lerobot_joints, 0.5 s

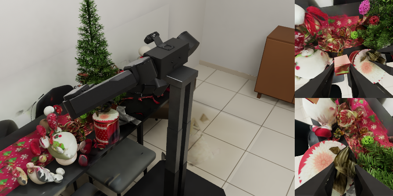R joints -27 -6 58 -86 -24 5 69, 450 201 956, 19 55 -81, 92 -38 -4, 38. L joints 63 -77 -94 128 85 44 -34, 449 333 1036, 46 -6 -89, -14 -99 0, 36. Torso joints 0. Base. Camera -717 1192 2069, 52 -64 -56, -78 -63 0
{"right_j1.pos": -26.7, "right_j2.pos": -5.6, "right_j3.pos": 58.2, "right_j4.pos": -85.9, "right_j5.pos": -23.8, "right_j6.pos": 5.4, "right_j7.pos": 69.1, "right_grip.pos": 38, "left_j1.pos": 62.6, "left_j2.pos": -77.2, "left_j3.pos": -94.3, "left_j4.pos": 128.2, "left_j5.pos": 85.2, "left_j6.pos": 44.1, "left_j7.pos": -34.2, "left_grip.pos": 36, "t1.pos": 0.0, "forward.pos": 0.0, "left.pos": 0.0, "turn_left.pos": 0.0}

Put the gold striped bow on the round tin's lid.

{"right_j1.pos": -26.4, "right_j2.pos": -5.8, "right_j3.pos": 59.1, "right_j4.pos": -86.3, "right_j5.pos": -23.3, "right_j6.pos": 4.7, "right_j7.pos": 69.3, "right_grip.pos": 32, "left_j1.pos": 62.6, "left_j2.pos": -77.2, "left_j3.pos": -94.3, "left_j4.pos": 128.2, "left_j5.pos": 85.2, "left_j6.pos": 44.1, "left_j7.pos": -34.2, "left_grip.pos": 32, "t1.pos": 0.0, "forward.pos": 0.0, "left.pos": 0.0, "turn_left.pos": 0.0}
